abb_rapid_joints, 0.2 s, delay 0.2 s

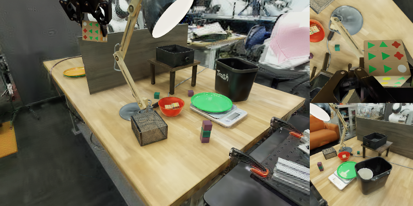R joints 46 23 -11 -90 -21 117 95, 610 347 352, 31 -26 -91, 76 64 8, 56. Camera 29 567 434, 69 -53 -49, -61 -79 -2
MoveAbsJ [45.8,22.9,-10.7,-90.1,-21.4,116.9,94.6], vmax, fine, tool0;
g_MoveTo 56.4;

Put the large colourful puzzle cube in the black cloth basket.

MoveAbsJ [34.6,20.8,-7.3,-83.7,-11.0,117.8,59.7], vmax, fine, tool0;
g_MoveTo 16.5;
